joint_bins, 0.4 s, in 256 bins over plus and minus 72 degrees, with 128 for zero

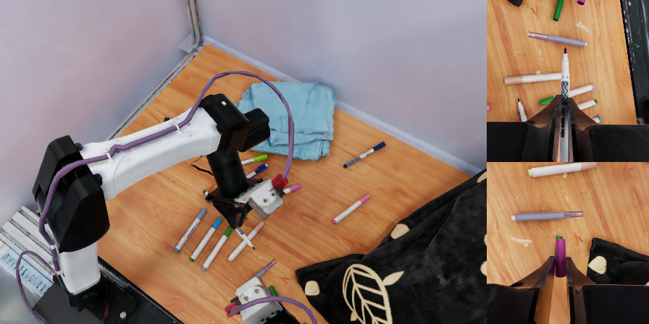R joints 62 71 35 -5 10 -16, 188 -35 99, 49 57 -66, 87 -40 30, 11. L joints -20 115 96 -84 45 82, 275 104 138, -40 -62 -68, -92 23 33, 9. Camera 148 2 772, 36 24 -90, 54 -84 -1

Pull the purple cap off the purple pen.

126 138 117 146 121 140 0 128 128 128 128 128 128 0
